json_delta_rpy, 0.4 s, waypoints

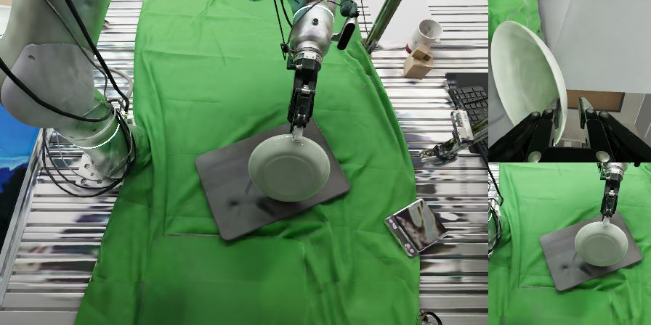R 470 -48 188, -17 -98 -13, -2 -13 99, 20. Camera 363 -315 726, -1 37 -93, 100 1 -1

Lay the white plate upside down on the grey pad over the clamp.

{"arm": {"position": {"x": 2.4, "y": 20.2, "z": -10.6}, "rotation": {"roll": 4.6, "pitch": -0.7, "yaw": 0.0}, "grip": 0.32}}
